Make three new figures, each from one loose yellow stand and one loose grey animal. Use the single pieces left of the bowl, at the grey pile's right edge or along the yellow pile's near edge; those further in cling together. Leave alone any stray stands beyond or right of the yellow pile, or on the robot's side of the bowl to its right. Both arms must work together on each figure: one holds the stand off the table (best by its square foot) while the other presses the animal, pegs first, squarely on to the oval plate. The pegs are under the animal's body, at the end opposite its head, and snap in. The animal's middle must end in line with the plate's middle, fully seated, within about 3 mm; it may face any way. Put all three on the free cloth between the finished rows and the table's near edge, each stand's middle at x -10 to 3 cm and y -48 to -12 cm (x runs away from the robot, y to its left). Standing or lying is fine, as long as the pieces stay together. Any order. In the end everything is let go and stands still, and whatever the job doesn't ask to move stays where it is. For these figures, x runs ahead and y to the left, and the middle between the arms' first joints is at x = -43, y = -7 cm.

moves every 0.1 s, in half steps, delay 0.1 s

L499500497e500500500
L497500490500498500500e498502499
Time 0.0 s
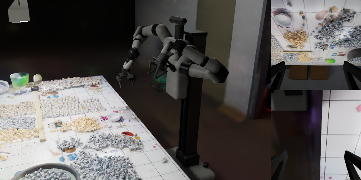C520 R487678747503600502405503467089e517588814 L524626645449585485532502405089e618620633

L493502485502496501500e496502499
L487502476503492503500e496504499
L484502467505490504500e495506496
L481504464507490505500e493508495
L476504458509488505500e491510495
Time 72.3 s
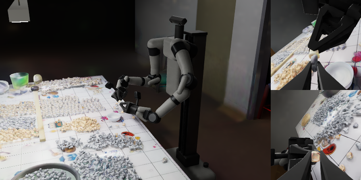C520 R475672664497512401434574511013e539668768 L477676662424494565556547569008e575629630

R505498498 L500500500500500500493
R505500498
R505500498
R505498498
R503498497 L497498501500500500522
R503498499 L499498502500500500522
L499498502500500500517
R492502506
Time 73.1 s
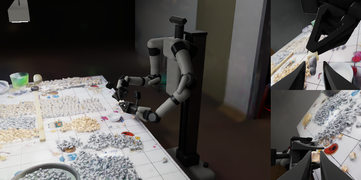C520 R477671663499512401434574509013e539668768 L477677662425494565556547569029e574628630

R492502506
R494502504
hold
R490496516 L503502497500500500531
R483492532503500499490 L504502495500500500531
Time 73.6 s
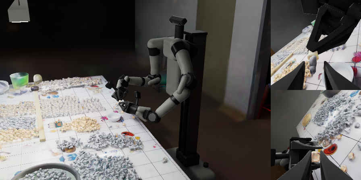C520 R475671664498511401434574510013e538667769 L477676662425494565556547568042e574628629

R480498552512498496490 L507502492500500500518
R482508564520494492490 L508504490
R484506547515496494490 L508504490
R484510547515498494490 L508506490
R489518557518496489490 L510506491
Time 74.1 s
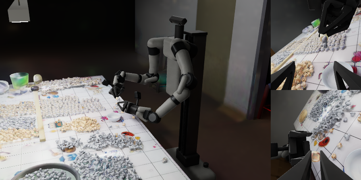C520 R472671676502521402438577515013e534665774 L477676662425494566556547568059e575628629

R480520569522496491490 L511506487
R480522569520496492490 L512506485
R483524568520496490490 L512506485
R484528571520496490490 L512508485
R485524569518494491490e467464552 L512508485
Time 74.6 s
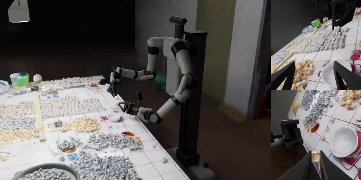C520 R467676694508536407444579526013e529661782 L479677660425494566556547568059e575628629

R484524571518496491490e465456558 L512506485
R481528574520496492490 L512506485
R481528572520496492490 L512506483
R484528571518496489490 L513508481
R484528571518496491490 L515508482
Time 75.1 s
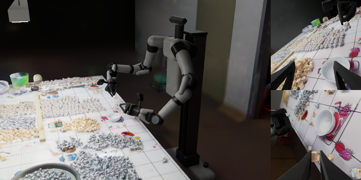C520 R463682711515547413450579535013e521651793 L481678658425494566556547568059e576629629

R484530571520496492490e470434551 L515508482
R483530573520496492490e468428548 L514508484
R476526574517498495490 L515508482
R474526574517498495490 L515506482
R482530570517498493490 L514508484
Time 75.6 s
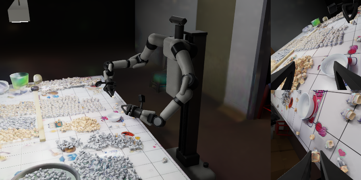C520 R460689728523557421455578544013e515637802 L484679655425494566556547568059e576629629

R483530568517498493490 L512506483
R480530565517498495490e473446503 L512506485
R481528555514498496490e473452497 L511506487
R481520548513498498490 L510506489
R482514538511498499490 L508504488
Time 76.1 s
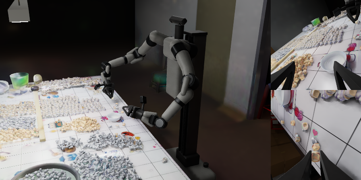C520 R458697742529565430459575553013e510628802 L486680653425494566556547568059e577629629

R488508523506498500490 L508502490
R494514517505498498490 L508502490
R496516511505498498490 L508504490
R495516509505498498490 L508504490
R494510506504498499490 L505504491
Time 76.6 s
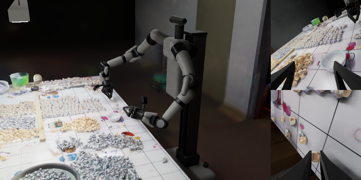C520 R456701747531568434461573556013e507625800 L486681652425494566556547568059e577630629

R494508504 L505502491
R496508505504498501490 L505502491e513508500
R499510508 L506502494e513508500
R497510508504498499490 L508506496
R495508507e489488488 L508508496
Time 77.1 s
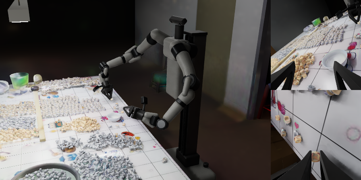C520 R456703749532570436461571558013e506624799 L487680651425493565555548568059e578630629

R497504503503500499522 L506506496
R496498501502500501522 L506506496
R496498499501500503518 L503504497
R497502501
R497502501
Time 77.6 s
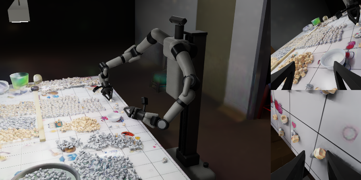C520 R456703749533570437460571558033e505623798 L487681651425494566556547568059e579631629

hold
hold
hold
hold
hold
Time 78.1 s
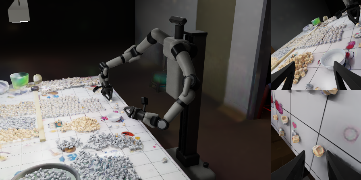C520 R456703749533570437461571558033e505623798 L487681651425494566556547568059e579631629

hold
R499488504500500500527
R496472505500500500527
R495454509500500500515
R494440511
R492430516
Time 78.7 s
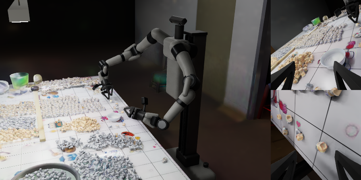C520 R454697750532570437460571558060e505619800 L487681651425494566556547568059e579631629

R493424519
R495428515
R496440511e497450508
R502470505e496468501
R499486502
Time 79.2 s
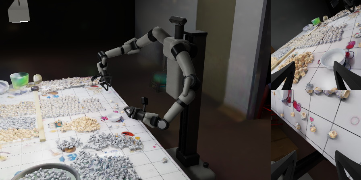C520 R453683754532571437460570559060e505611803 L487681651425494566556547569059e579631629

R501494498
R503498497
R503498497
hold
hold
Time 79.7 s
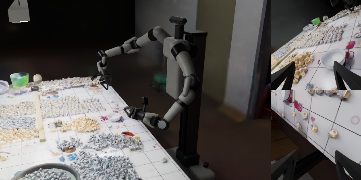C520 R453682754532571437460570559060e505609803 L487681651425494566556547569059e579631629

hold
hold
hold
hold
hold
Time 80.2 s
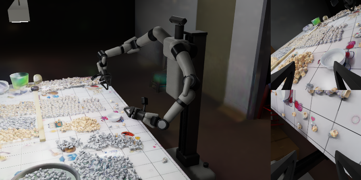C520 R453682754532571437460571559060e505609803 L487681651425494565556547569059e579631629

hold
hold
hold
hold
hold
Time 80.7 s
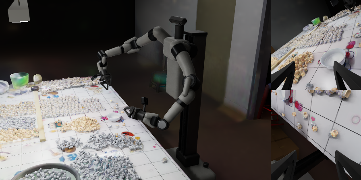C520 R453682754532570437460571559060e505609803 L487681651425494565556547569059e579631629

hold
hold
hold
hold
hold
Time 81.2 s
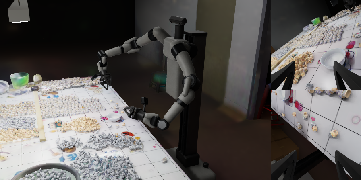C520 R453682754532570437460571559060e505609803 L487681651425494565556547569059e579631629

done
